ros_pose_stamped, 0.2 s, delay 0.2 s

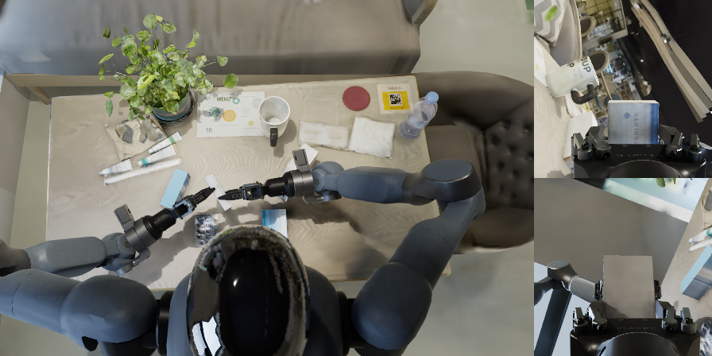R 311 97 158, -20 98 5, 35 12 -93, 68. L 330 119 167, 54 -84 9, -35 -13 93, 76. Camera 6 -15 1267, 31 -1 -95, 0 -100 1
right_pose: {position: {x: 0.3109, y: 0.0971, z: 0.1579}, orientation: {x: -0.660, y: -0.193, z: -0.063, w: 0.723}}
right_gripper: {position: 0.0677}
left_pose: {position: {x: 0.3303, y: 0.1191, z: 0.1668}, orientation: {x: 0.671, y: 0.069, z: 0.337, w: 0.657}}
left_gripper: {position: 0.0760}

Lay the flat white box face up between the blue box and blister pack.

right_pose: {position: {x: 0.3110, y: 0.0970, z: 0.1578}, orientation: {x: -0.660, y: -0.193, z: -0.062, w: 0.724}}
right_gripper: {position: 0.0634}
left_pose: {position: {x: 0.3334, y: 0.1137, z: 0.1695}, orientation: {x: 0.669, y: 0.069, z: 0.341, w: 0.657}}
left_gripper: {position: 0.0663}
